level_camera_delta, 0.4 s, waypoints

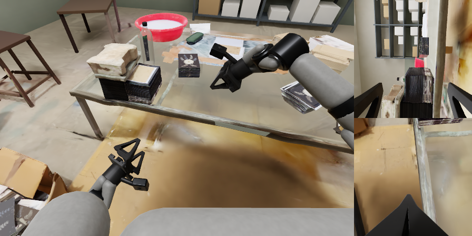R 125 356 503, -63 74 24, 35 0 94, 0. L -130 493 342, 56 -6 83, 4 100 5, 78. Base. Camera 561, 0 71 70, 100 0 0

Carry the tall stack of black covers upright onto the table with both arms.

R500500500 L500500500500500500499 B520495511
